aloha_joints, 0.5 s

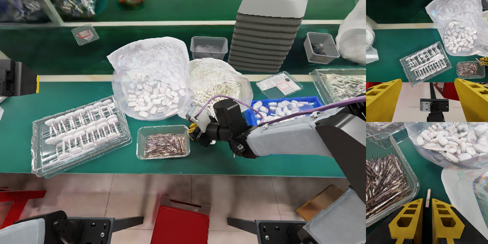R joints 33 111 42 27 -23 -19, 324 -23 12, 37 70 -61, 89 -46 0, 11. L joints 13 77 97 -83 5 11, 278 357 302, 45 1 -89, 1 -100 -1, 93. Camera 61 -5 546, 48 2 -88, 1 -100 -2
[0.220, 1.353, 1.688, -1.441, 0.086, 0.190, 1.00, 0.577, 1.934, 0.736, 0.473, -0.403, -0.332, 0.12]

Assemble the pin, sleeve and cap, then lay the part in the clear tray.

[0.220, 1.353, 1.688, -1.441, 0.086, 0.190, 1.00, 0.579, 1.945, 0.734, 0.492, -0.405, -0.327, 0.11]
